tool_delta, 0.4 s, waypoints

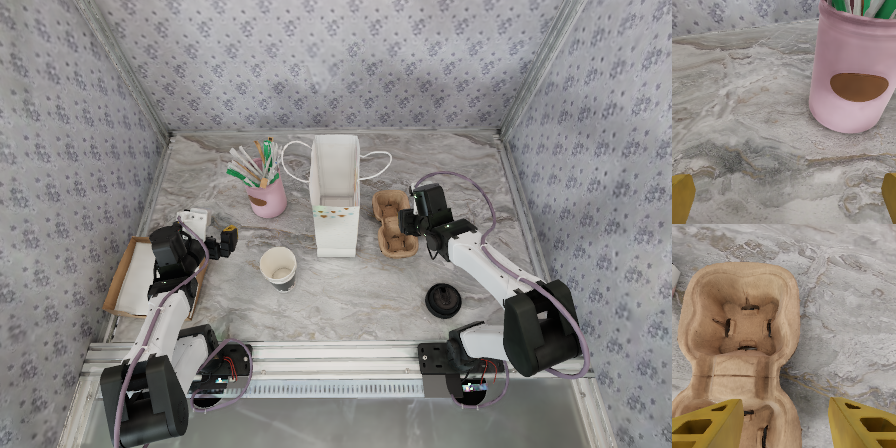R 200 837 504, -7 75 66, 99 0 11, 43. L -325 821 469, 14 42 90, 99 3 -17, 93. Camera 952, -1 87 50, 100 1 0

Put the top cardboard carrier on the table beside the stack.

R490476489499484501500 L502554454459498518500
